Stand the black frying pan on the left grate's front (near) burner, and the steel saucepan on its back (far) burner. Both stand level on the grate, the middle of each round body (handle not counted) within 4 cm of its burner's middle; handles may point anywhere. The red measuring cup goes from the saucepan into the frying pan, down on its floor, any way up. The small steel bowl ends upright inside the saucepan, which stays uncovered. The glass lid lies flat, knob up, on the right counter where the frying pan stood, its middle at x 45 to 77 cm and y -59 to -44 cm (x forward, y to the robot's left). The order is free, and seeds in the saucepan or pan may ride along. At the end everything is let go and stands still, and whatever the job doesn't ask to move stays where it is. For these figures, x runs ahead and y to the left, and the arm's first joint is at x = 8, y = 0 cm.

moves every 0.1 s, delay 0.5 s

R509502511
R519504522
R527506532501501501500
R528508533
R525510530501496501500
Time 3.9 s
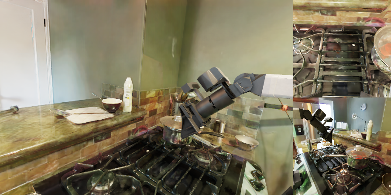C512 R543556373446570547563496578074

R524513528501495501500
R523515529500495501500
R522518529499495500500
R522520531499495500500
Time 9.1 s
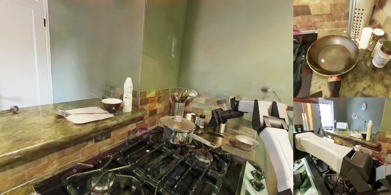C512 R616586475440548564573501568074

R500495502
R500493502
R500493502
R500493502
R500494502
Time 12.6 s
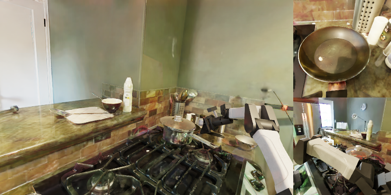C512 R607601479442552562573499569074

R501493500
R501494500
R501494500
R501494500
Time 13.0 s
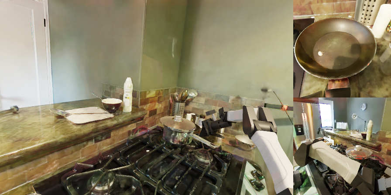C512 R607606478442555561573501569074

R500494500
R501494500
R501494501
R501494501501500500460
R500494501501500500460
R500495501501500500460
R500495501501500500461
R501495503502500499468
R501495503502500499469
R501495503502500499469
R501485503
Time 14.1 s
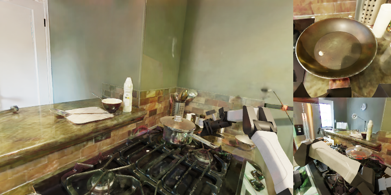C512 R606606478442555560573502569036

R501475503
R502458500
R501443498504499501490
R501431494505498501490
R502419491507498502490
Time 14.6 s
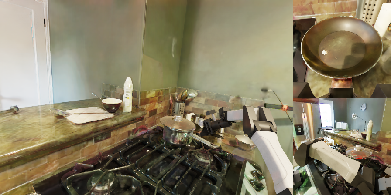C512 R606606478442555560573503569032

R501425497510497502490
R501436503513497502490
R500451508513497502490
R498465508511496502490
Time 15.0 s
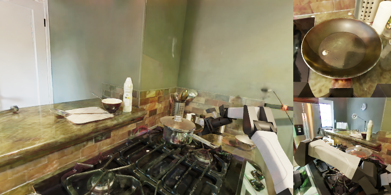C512 R607602475444560557574506567032

R497472507510496502490
R497472508510496502490
R497472509510496502490
R497473509510497502490
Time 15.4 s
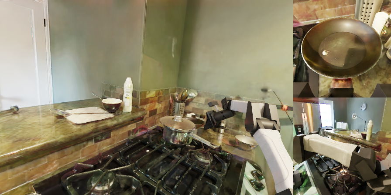C512 R608590472445561557575506566032

R497476508509497502490
R498484505506498501490
R499493503503499501490
hold
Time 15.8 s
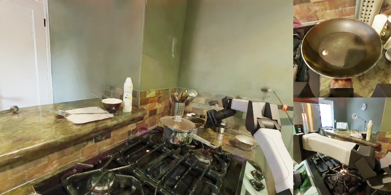C512 R608589472444561557574506566032

R501506500
R501506500
R501506500
R501506500
